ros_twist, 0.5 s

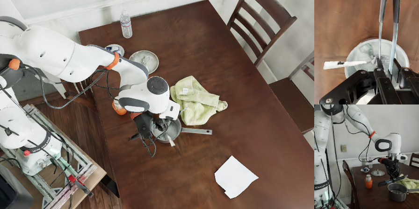R 395 -377 167, -1 1 -100, 33 94 1, 20. Camera 109 -629 1123, 34 30 -89, 64 -76 0

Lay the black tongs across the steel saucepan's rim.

twist: {linear: {x: 0.000, y: 0.004, z: -0.012}, angular: {x: 0.01, y: 0.01, z: 0.00}}
gripper: {position: 0.000}
